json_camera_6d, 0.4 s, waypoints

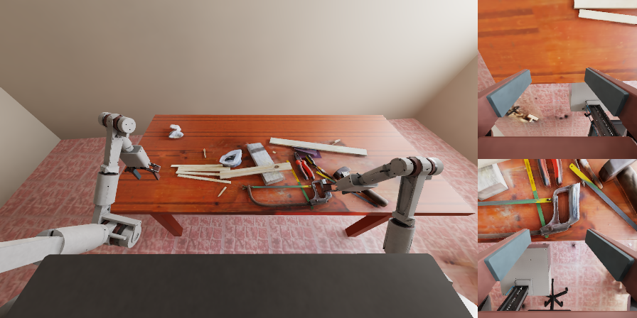R 402 142 700, -1 39 92, 100 3 0, 78. L -406 88 737, -1 66 75, 100 3 -1, 78. Base. Camera 768, 0 -64 -77
{"right": {"position": [0.402, 0.142, 0.700], "rotation": [0.032, -0.922, 0.387, 0.999, 0.035, -0.001], "gripper": 0.078}, "left": {"position": [-0.406, 0.088, 0.737], "rotation": [0.024, -0.754, 0.656, 1.000, 0.026, -0.007], "gripper": 0.078}, "base": [0.000, 0.000, 0.000]}

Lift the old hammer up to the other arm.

{"right": {"position": [0.402, 0.142, 0.700], "rotation": [0.033, -0.921, 0.387, 0.999, 0.035, -0.001], "gripper": 0.078}, "left": {"position": [-0.406, 0.088, 0.737], "rotation": [0.025, -0.754, 0.656, 1.000, 0.027, -0.007], "gripper": 0.078}, "base": [0.013, -0.014, 0.002]}
